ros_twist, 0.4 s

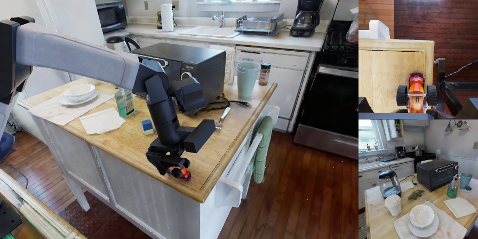R 314 -311 28, -1 -25 -97, -100 3 0, 53. Camera 7 -555 423, 70 46 -54, 52 -85 -5

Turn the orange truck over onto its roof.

twist: {linear: {x: 0.001, y: -0.005, z: 0.019}, angular: {x: 0.00, y: 0.00, z: 0.00}}
gripper: {position: 0.048}
